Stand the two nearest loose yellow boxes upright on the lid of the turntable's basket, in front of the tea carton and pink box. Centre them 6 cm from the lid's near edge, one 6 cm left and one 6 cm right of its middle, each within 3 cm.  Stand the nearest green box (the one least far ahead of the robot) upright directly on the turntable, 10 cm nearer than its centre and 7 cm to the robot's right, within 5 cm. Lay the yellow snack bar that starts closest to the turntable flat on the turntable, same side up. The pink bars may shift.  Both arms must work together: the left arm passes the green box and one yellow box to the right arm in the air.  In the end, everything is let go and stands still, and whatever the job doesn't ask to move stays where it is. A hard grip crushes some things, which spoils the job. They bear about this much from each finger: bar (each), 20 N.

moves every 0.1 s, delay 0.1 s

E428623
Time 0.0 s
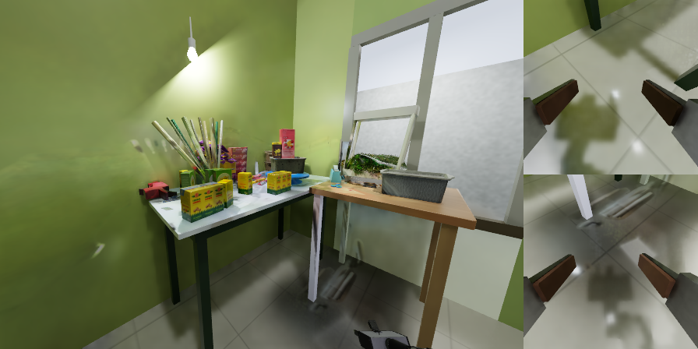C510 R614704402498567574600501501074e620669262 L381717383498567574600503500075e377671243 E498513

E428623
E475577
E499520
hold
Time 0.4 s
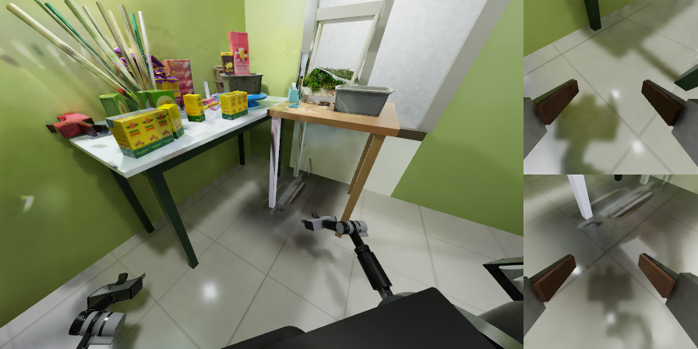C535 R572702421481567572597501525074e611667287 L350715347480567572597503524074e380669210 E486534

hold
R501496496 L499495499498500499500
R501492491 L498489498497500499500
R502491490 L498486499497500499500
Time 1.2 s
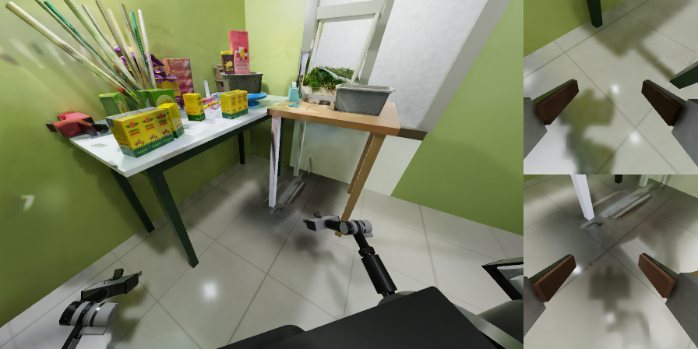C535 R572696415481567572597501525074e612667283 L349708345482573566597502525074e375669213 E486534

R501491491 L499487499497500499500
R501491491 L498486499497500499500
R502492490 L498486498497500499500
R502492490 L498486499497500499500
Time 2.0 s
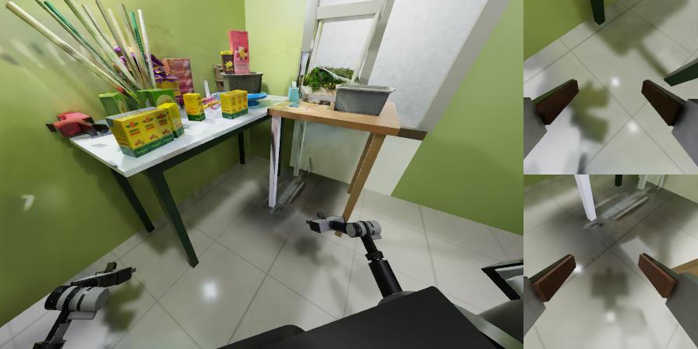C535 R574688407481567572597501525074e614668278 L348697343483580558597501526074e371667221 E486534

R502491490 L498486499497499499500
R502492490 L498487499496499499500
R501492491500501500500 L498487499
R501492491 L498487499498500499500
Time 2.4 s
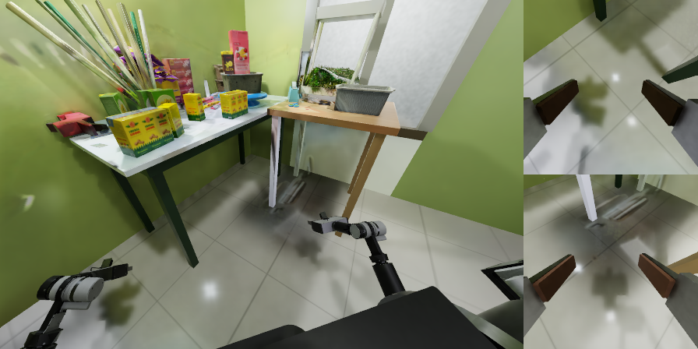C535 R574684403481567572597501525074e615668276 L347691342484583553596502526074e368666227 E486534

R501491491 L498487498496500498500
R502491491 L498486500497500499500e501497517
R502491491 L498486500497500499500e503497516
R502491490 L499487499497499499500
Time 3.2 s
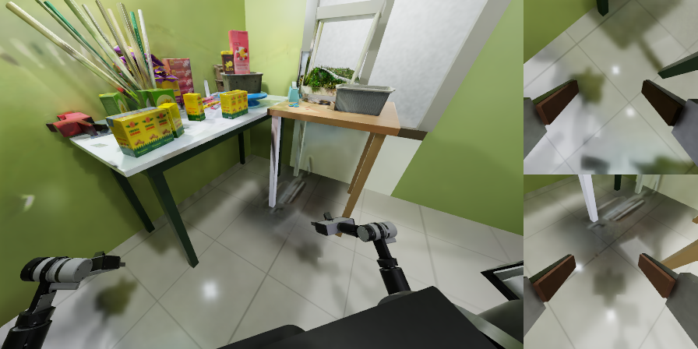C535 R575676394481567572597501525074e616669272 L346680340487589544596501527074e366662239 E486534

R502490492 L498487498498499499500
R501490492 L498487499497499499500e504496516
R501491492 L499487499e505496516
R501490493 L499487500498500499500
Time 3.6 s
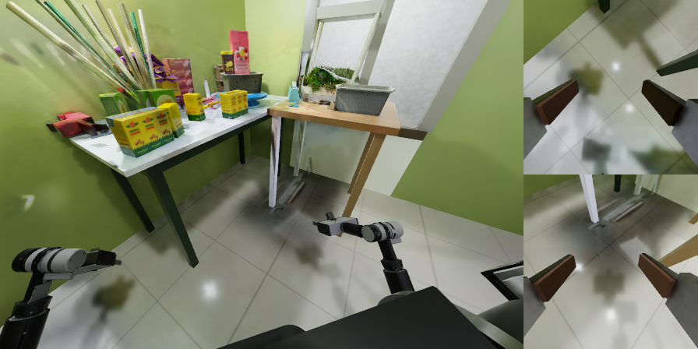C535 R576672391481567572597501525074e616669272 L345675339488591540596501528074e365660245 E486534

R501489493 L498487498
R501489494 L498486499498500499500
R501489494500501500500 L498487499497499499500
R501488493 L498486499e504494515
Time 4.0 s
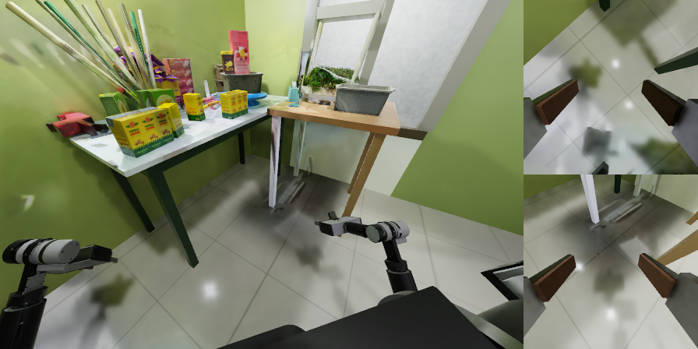C535 R576667388481567572597501524074e616669272 L344669338489592536596500528074e364657251 E486534

R501489494 L499488499498500499500e505495513
R501489495 L499488499
R501488496 L498486499499500500500
R500488496 L498487498498499500500
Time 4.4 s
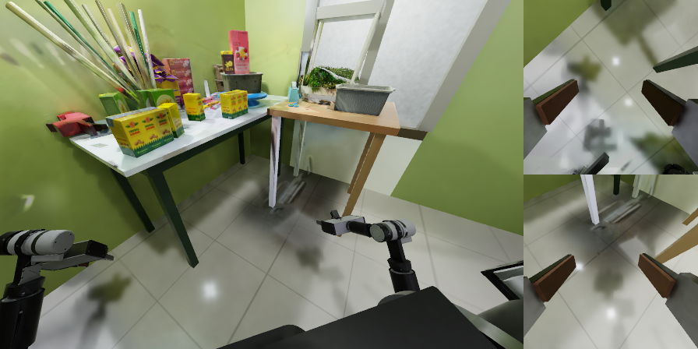C535 R577662385482567572597501524074e616668274 L344664337490594534596500529074e365655256 E486534

R500488496 L499487498498499499500
R501492497 L499491499e506496511
R501492498 L499491500e507496511
R500489497 L500489499499500499500
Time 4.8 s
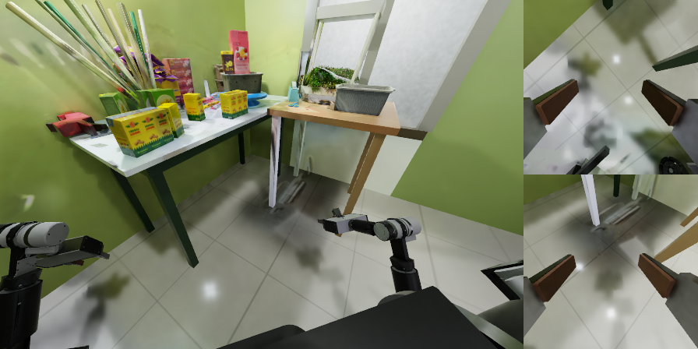C535 R577658383482567572597501524074e615668276 L343659336490594531596500529074e365652261 E486534

R500487496 L498487498498500499500
R500486496e509480492 L498486498
R500486496e509480494 L499486498498499500500
R501486497 L499486497e508482502
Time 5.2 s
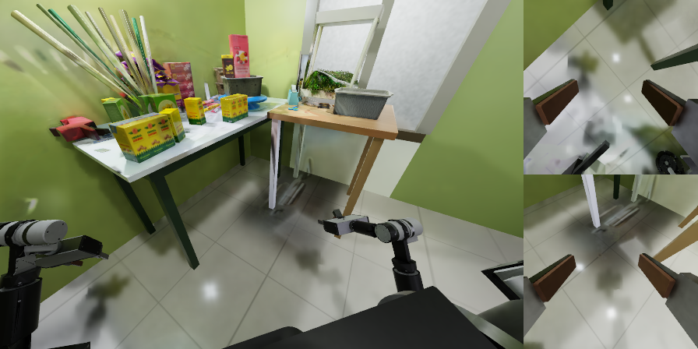C534 R576656383481567572597501525074e617666276 L342658333491595529595500531074e366650260 E486534

R501486497 L499485498e509482502
R500486497 L499486498499500499500
R500486497 L499486497498500499496
R500486498 L499486497
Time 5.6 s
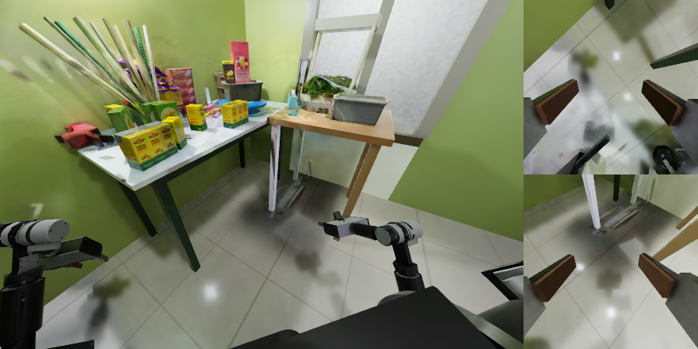C534 R578656381481567572597501525074e621665273 L344658331491596527595500532073e370649259 E486534

R500486498 L499486498
R500486498 L499486498499499500500
R500486498 L498486498e508483503
R500486499 L498486498e509484503
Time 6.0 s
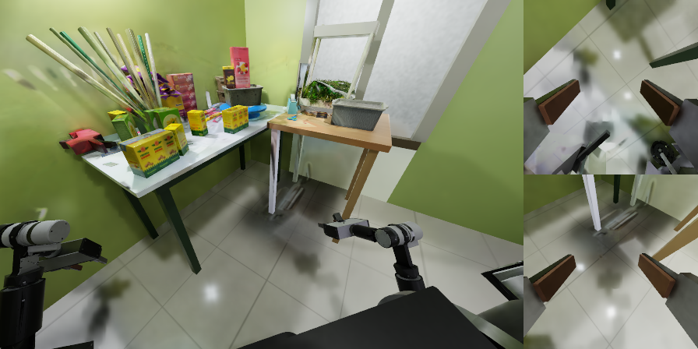C534 R574653382481567572597501525074e617660273 L339654332491596526595500533071e366644261 E486534

R500485499 L500485498499499499500
R500486499 L500486497
R500486498 L499486498
R500486498 L498486498
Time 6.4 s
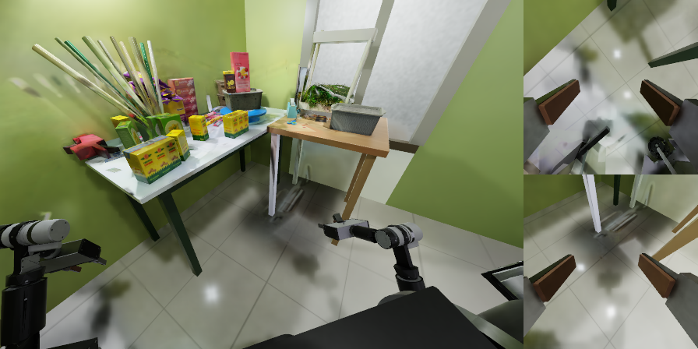C535 R575655377481567572597501525074e617661268 L339656328492597525594500533071e369646258 E486534

R500485499 L499485497
R500486499 L499487497499499500500e507484502
R500486498 L499487498e508483503
R500486498 L500485498
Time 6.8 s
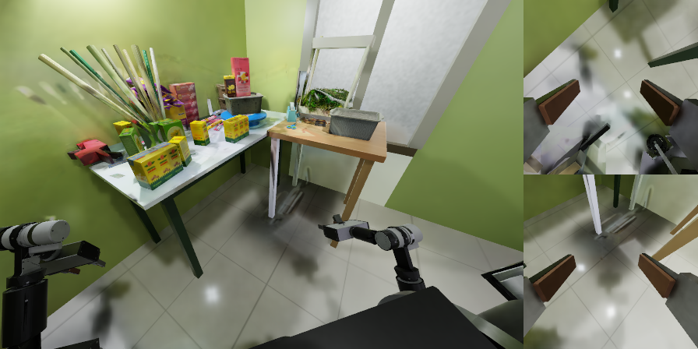C535 R579662376480567572597501526074e623668266 L343664323491597524594500535071e375652255 E486534

R500485499e506483499 L499485497499500499500
R500486499e506483499 L498487498
R500486499 L498486498499500500495
R500486498 L499486497499499500495e507484502
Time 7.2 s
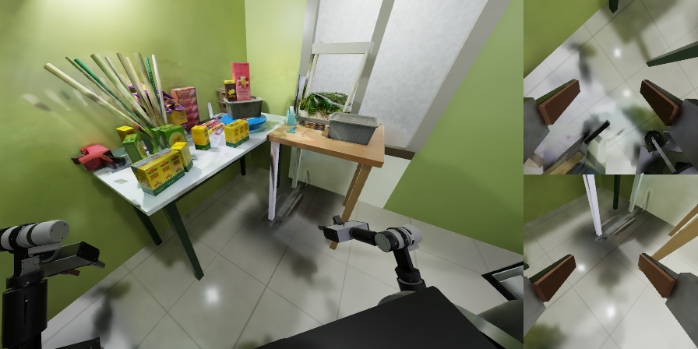C535 R576661374481567572597501525074e620666264 L339663324492597523594500534069e371651255 E486534

R500486498 L499485498e509483502
R500486498 L500486498
R500486499 L499487498
R500486499 L499486498499500500500
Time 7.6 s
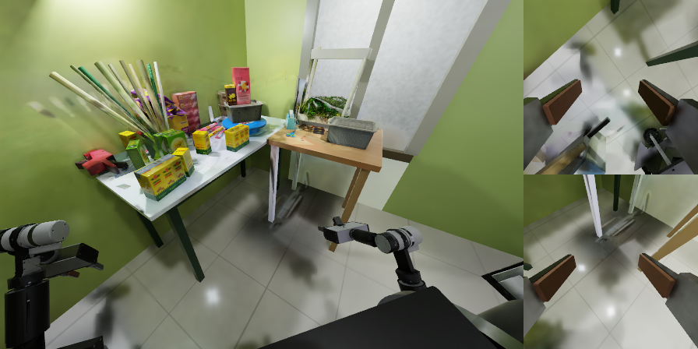C535 R578661380481567572597501525074e624665269 L341663328492597522593500535067e376650261 E486534

R500485498 L499485497
R500486498 L499486497499499500500
R500486499 L499487498e507484503
R500486499 L498486498e508483503
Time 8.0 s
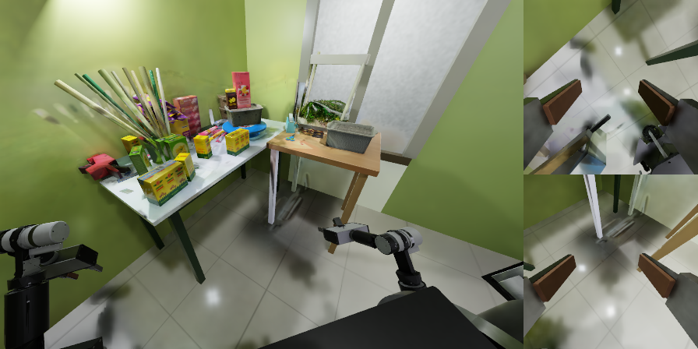C535 R574660378481567572597501525074e620663266 L337663327492598521593500535066e372649261 E486534

R500486498 L499485498499500499500
R500486498 L499486498
R500486499 L499486498
R500486499 L499486497500499500500
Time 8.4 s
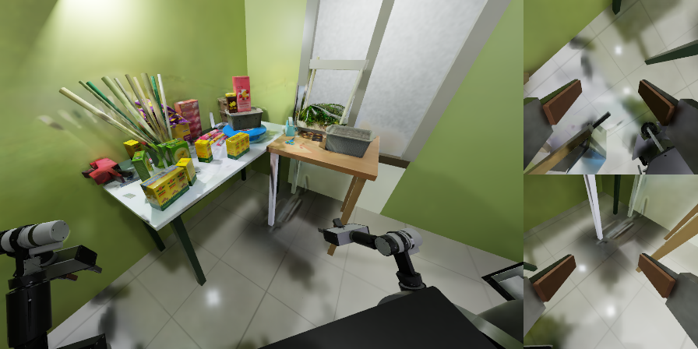C535 R577664374481567572597501524074e622666262 L339666323493598520593500536066e376652258 E486534

R500485498 L499486497
R500486498 L499487498499499499500
R500486499 L499486498e506483504
R500486499 L499485498e508483504
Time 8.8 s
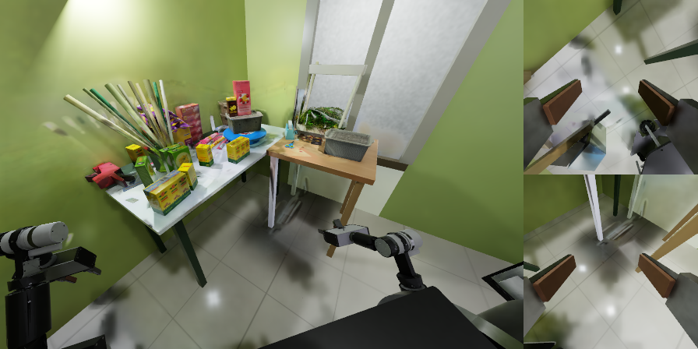C535 R576666376481567572597501525074e622668264 L338669323493598519593500537066e376654259 E486534

R500486498 L499485498
R500486498 L499486497499500500500
R500486499 L499487497499499500495
R500486499 L499486498499499500495
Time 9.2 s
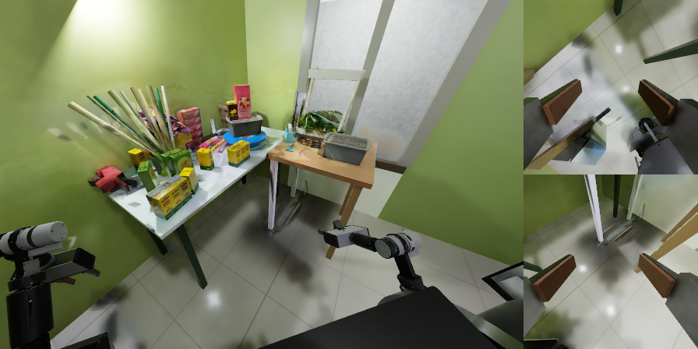C534 R576663376480567571596501526074e624664264 L338666319493598518592500539065e380650257 E486534

R500485498 L499486498
R500486498 L498486498
R500486499 L499486497499499500500e506483503
R500486499 L499486497e507483504
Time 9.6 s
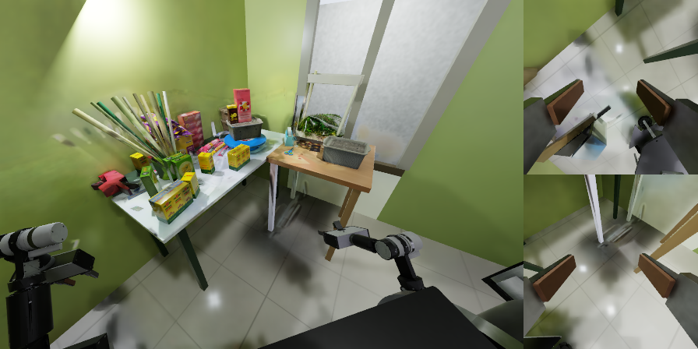C535 R577668373482567572597501523074e621668259 L336671324493598517593500537062e376654261 E486534

R500485498 L499485498
R500486498 L499486498499500499500
R499486499 L499486498
R499486499 L499486498
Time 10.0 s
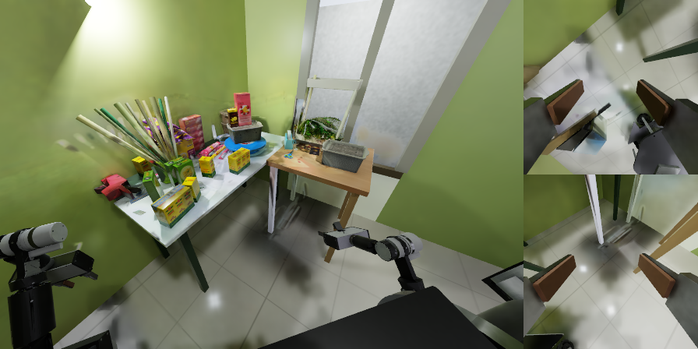C534 R577665374481567572597501525074e624664260 L337668320494599515592500539062e380650260 E486534

R500485499 L499486497499499500500
R500486498 L499487497
R500486498 L499486498
R500486498 L498486498
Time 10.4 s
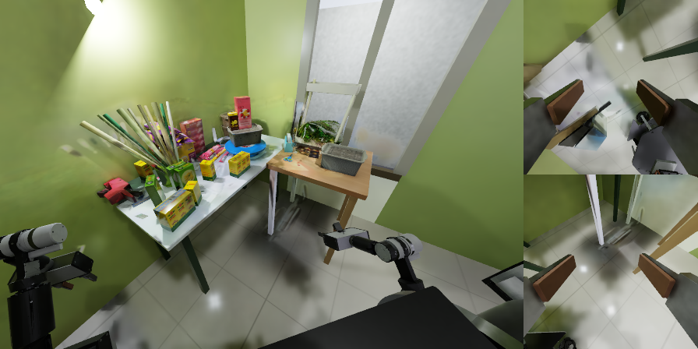C534 R580666372481567572597501525074e627665257 L340669318494599515592500540062e383651258 E486534

R500486499 L498486497499499499500e505483502
R500486499 L499486497e505483503
R500492499 L500489499
R500498500 L500493499
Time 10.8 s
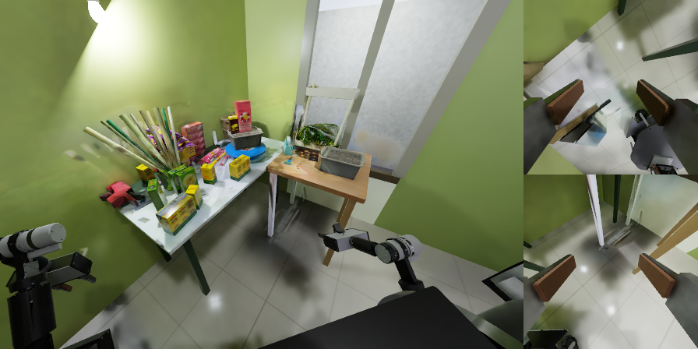C535 R578671369481567572597501524074e625669254 L337674315494599514592500540062e381655257 E486534

L499495499
L499496500
L500496500
L500496499
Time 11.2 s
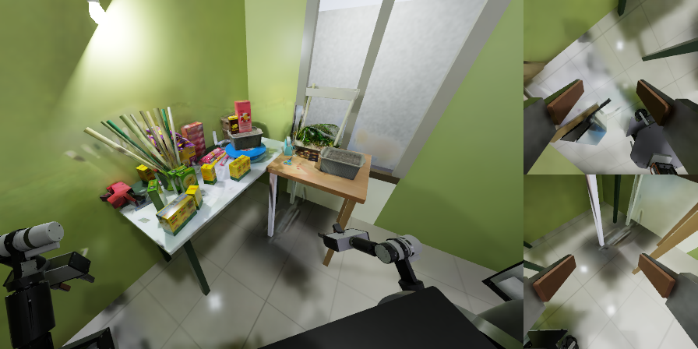C535 R578671369481567572597501524074e625669254 L337673315494599514592500540062e381655257 E486534

L499497500
L499497500
L500497499e504497505
L500497500e505497506
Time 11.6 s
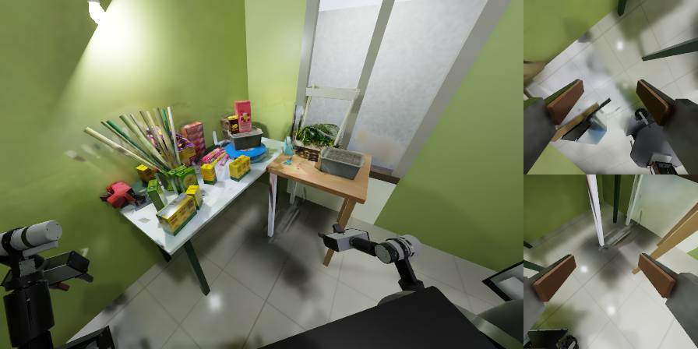C535 R578671369481567572597501524074e625669254 L337671314494599514592500540062e381654258 E486534

L500497500
L500497499
L500498500499500500500
L499498500
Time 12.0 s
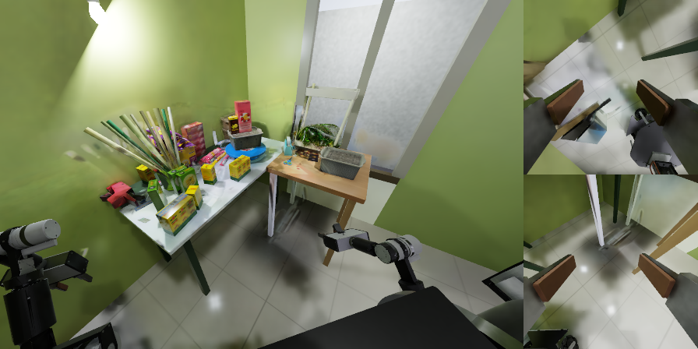C535 R578671369481567572597501524074e625669254 L337670314494599513592500540062e382654259 E486534

L499497500
L500497500
L500497500
L500497500
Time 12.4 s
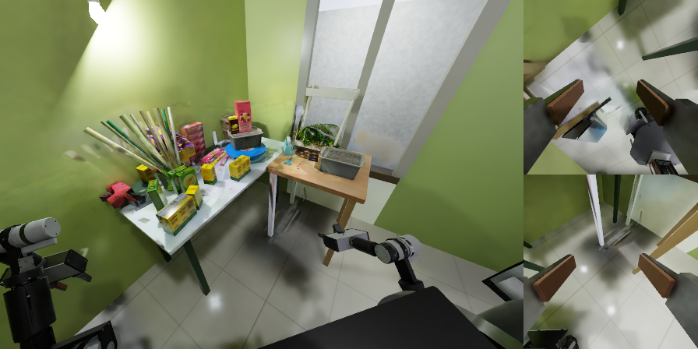C535 R578671369481567572597501524074e625669254 L337669314495599513592500540062e381653260 E486534

L500498500
L499500500
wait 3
R500498502500501499500e497500503
R499495510501502498500e492502513
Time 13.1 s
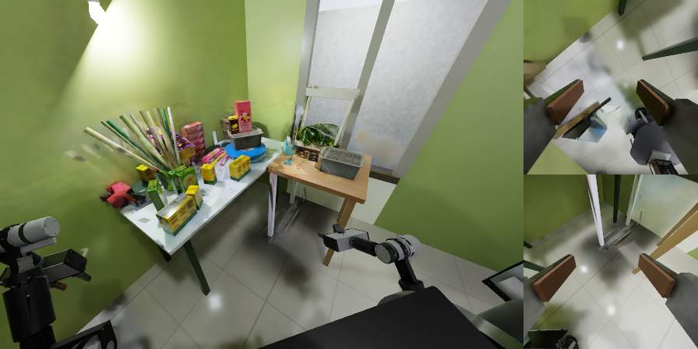C535 R578671369482567572597500524074e624669255 L337669314494599513592500540062e381653261 E486534

R497489521501504498500e485502526
R497482530501506498500e477502539
R495473537502507498500e470499549
R494465541502509498500e465494558
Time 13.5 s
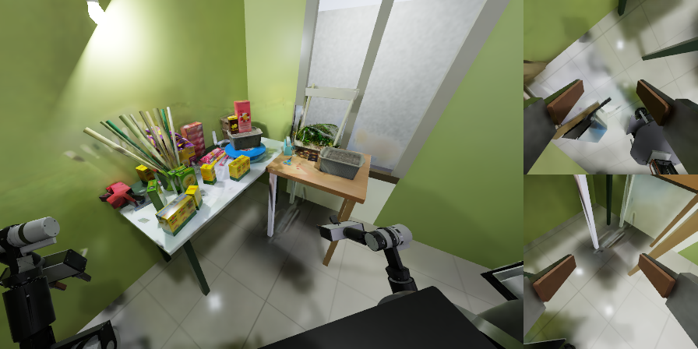C535 R577666379490567574599497516074e616669268 L336669314494599513592500540062e381653260 E486534

R493456543503510498500e462488564
R491447541503511498500e459480567
R491438538503512499500e458472570
R490431533504513500500e458464568
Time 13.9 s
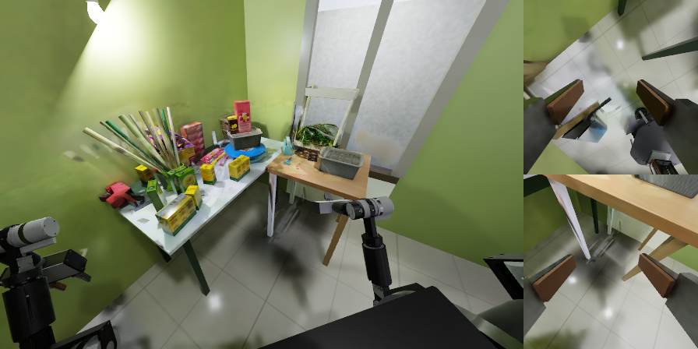C535 R575646396505565576600493499074e599663295 L336669314494599513592500540062e381653260 E486534

R491427525504514500500e459458563
R491424518505513501500e462453557
R491425511505512502500e465450549
R492430503505512502500e469451541
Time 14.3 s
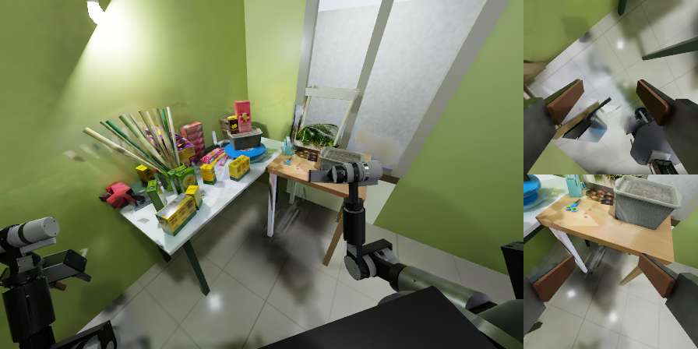C535 R572616406521561576597494478074e583645321 L336669314494599513592500540062e381653260 E486534

R493437498505511503500e474454532
R494449496504508503500e479461524
R496462495503506502500e485471516
R498478497502503501500e492482509
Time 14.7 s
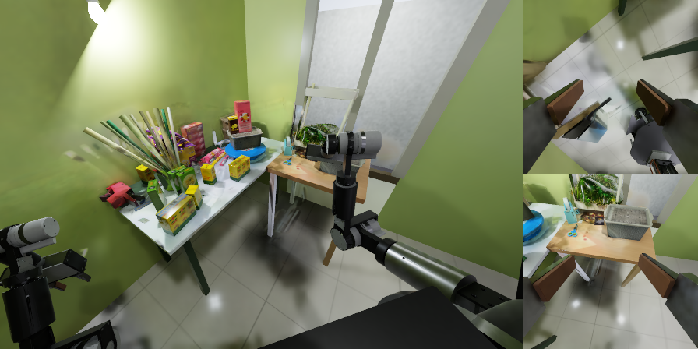C535 R570592405531558575593499463074e572628334 L336669314494599513592500540062e381653260 E486534

R499492499e497493503
hold
hold
hold
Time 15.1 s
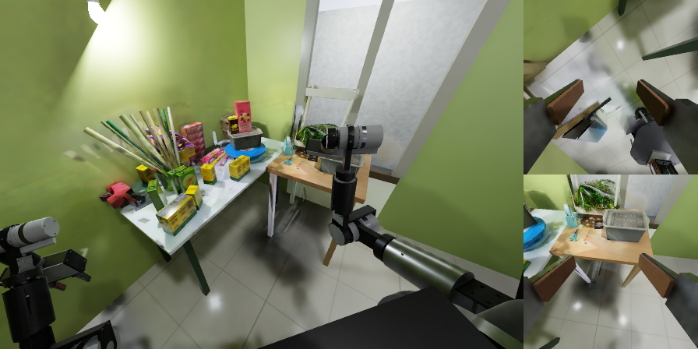C535 R569588404532557576592500461074e570624336 L336669314494599513592500540062e381653260 E486534

hold
B505499504
B510498507
B515496510
B518495512
B519495513
B520495513
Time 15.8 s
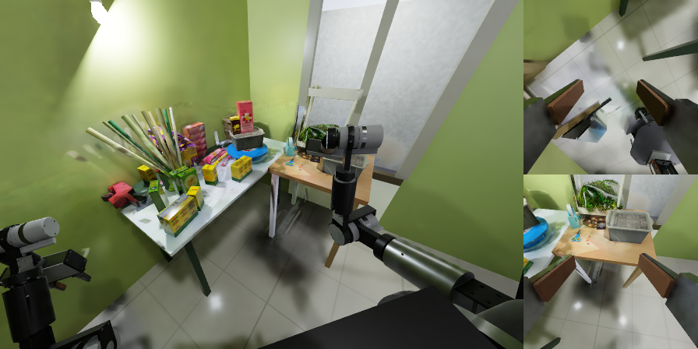C535 R563586409531557576593500462074e565622340 L332667315494599513591500542062e377651263 E486534

B520495514
B520494514
B520494514
B520494514
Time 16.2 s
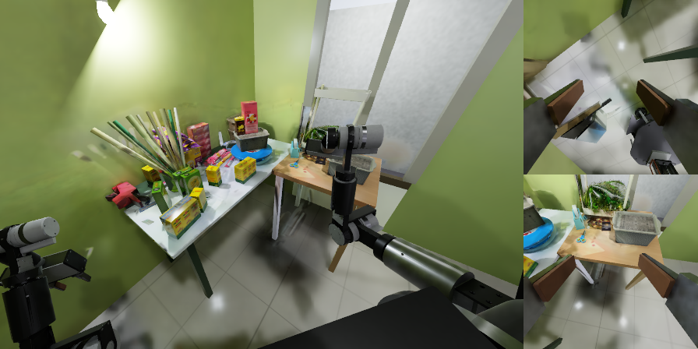C535 R568585410532557576592500461074e569621341 L335666319494599513591500541062e380650265 E486534

B520494514
B520494514
B520494514
B520495514
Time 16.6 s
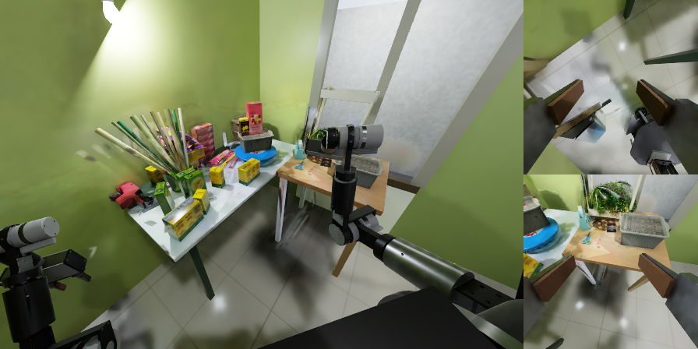C535 R566588411531557576592500462074e567624343 L333669320494599513591500541062e378653266 E486534

B519495514
B519495514
B519494514
B520494514
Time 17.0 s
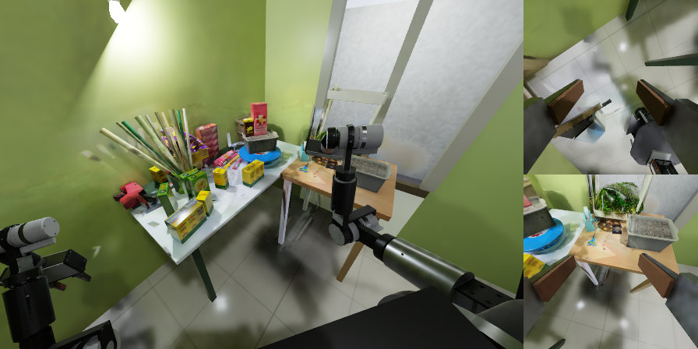C534 R565586412532557576592500461074e567622344 L332667322494599513592500540062e377651268 E486534

B520494513
B520494513
B520494514
B520494514
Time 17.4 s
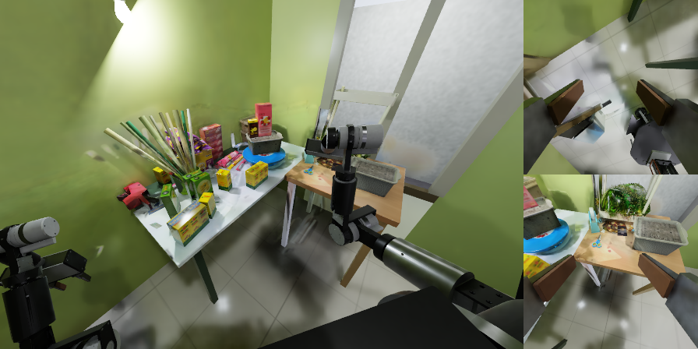C535 R568585410531557576592500462074e569621341 L335666318494599513591500541062e381650265 E486534

B520494514
B520495514
B520495514
B519495514
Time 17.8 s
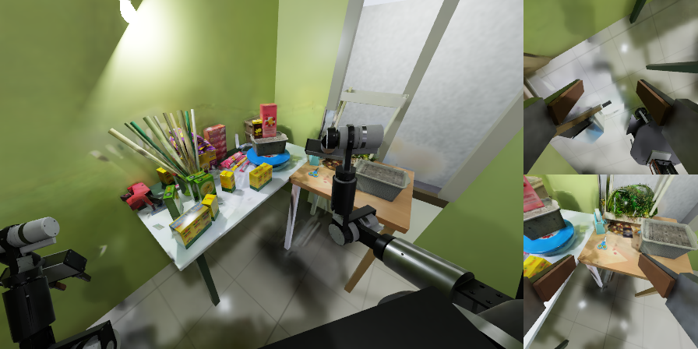C535 R567584410531557576593500462074e569620342 L335665317494599513591500541062e380649264 E486534

B519494514
B519494514
B520494514
B520494514
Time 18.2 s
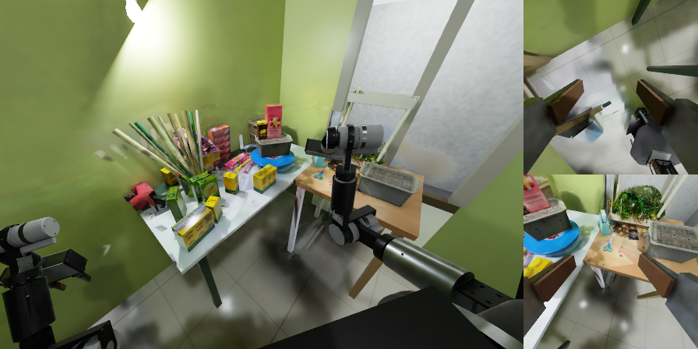C534 R569588409531557576592500462074e571624341 L337669318494599513591500541062e382653265 E486534

B520494513
B520494514
B519494514
B519494514
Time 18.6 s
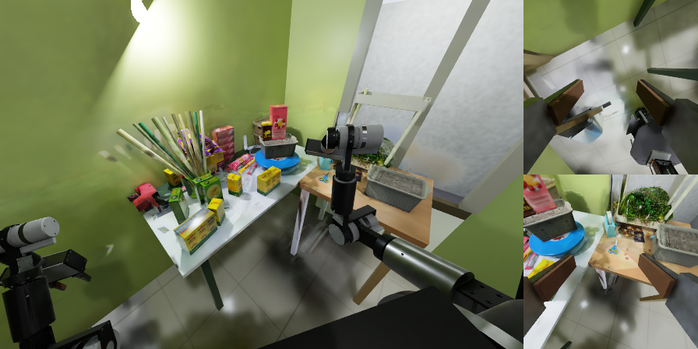C535 R567588410531557576593500462074e569624342 L335669317494599513591500541062e381653264 E486534

B519494514
B520494514
B520494514
B520494514
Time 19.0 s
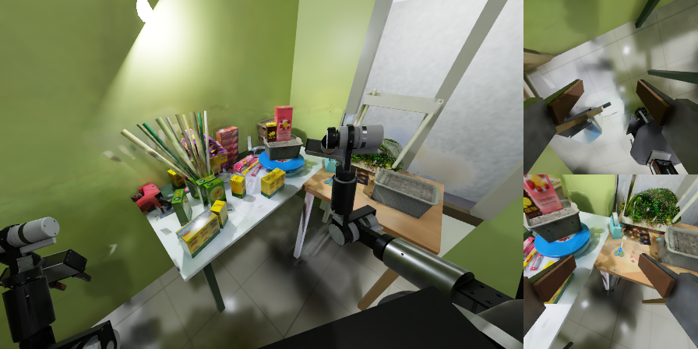C535 R568586408532557576592500461074e570623340 L335668318494599513592500540062e380651265 E486534

B520494514
B520494514
B519494514
B519494514
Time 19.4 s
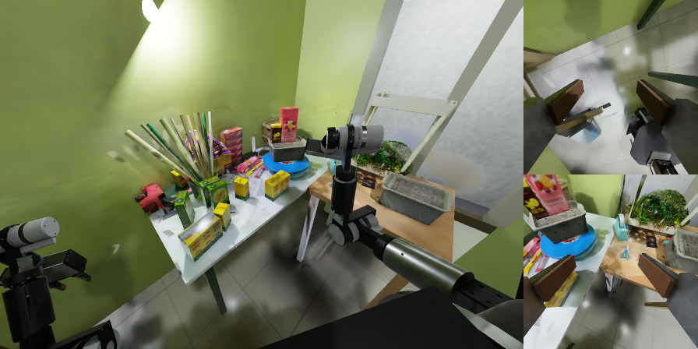C534 R567584410531557576593500462074e569620342 L335665317494599513591500541062e380649264 E486534

B519494514
B519494514
B520494514
B520495514
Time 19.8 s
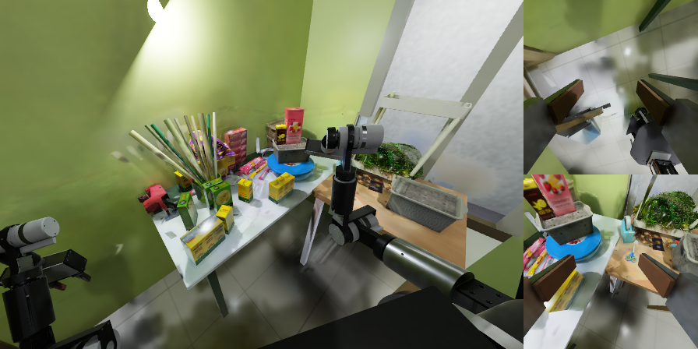C535 R566583409531557576592500462074e568619340 L333664317494599513591500541062e378648264 E486534

B520495513
B520495513
B520495514
B520495514
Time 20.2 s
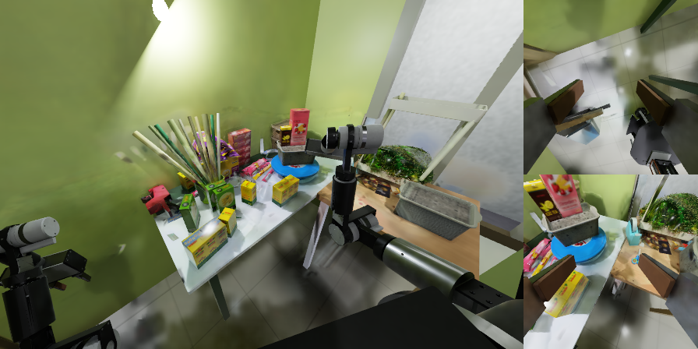C535 R566586407531557576592500462074e568622339 L334667316494599513591500541062e379651263 E486534

B520495514
B520496514
B520496514
B520496514
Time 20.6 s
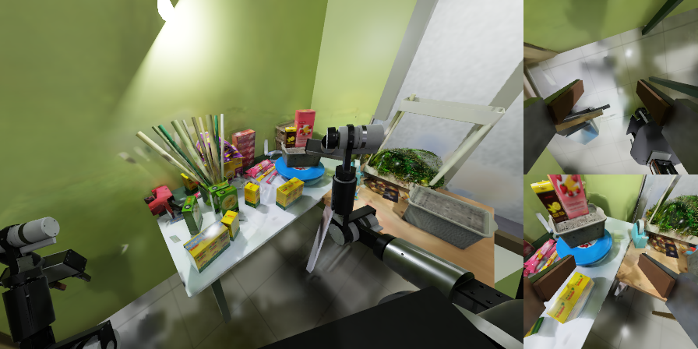C535 R567585409531557576592500462074e569622340 L335667317494599513591500541062e380651264 E486534

B520496514
B520496514
B520496514
B520497514
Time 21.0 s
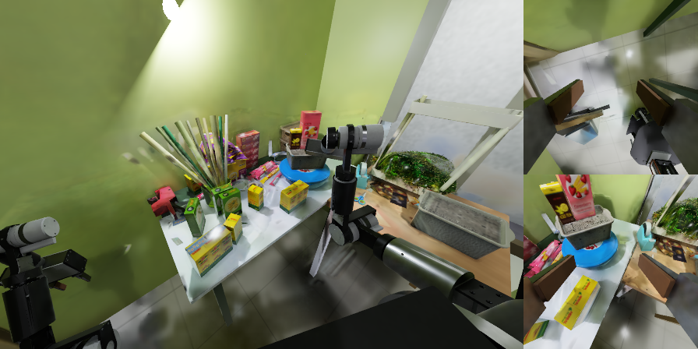C535 R568585409531557576593500462074e570621340 L336666316494599513591500541062e381650263 E486534

B520497514
B520497514
B520496514
B520496514
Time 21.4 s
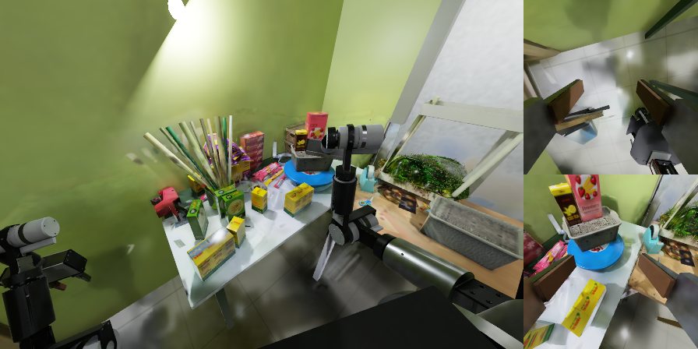C535 R568586407531557576592500462074e570622339 L336667316494599513591500541062e381651263 E486534

B520496514
B520496514
B520496514
B520496513
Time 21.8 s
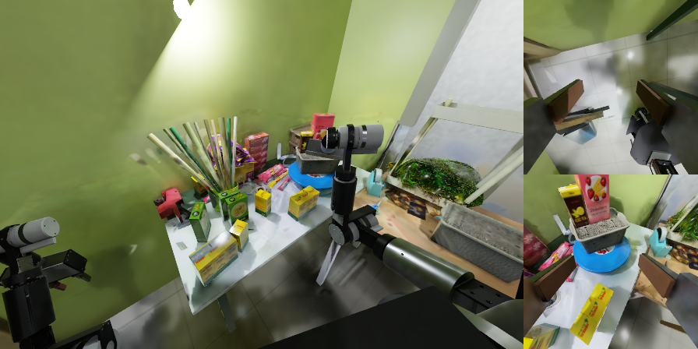C535 R567587409531557576592500462074e569623341 L335668318494599513591500541062e380652265 E486534

B521496514
B521496514
B521496514
B520496514
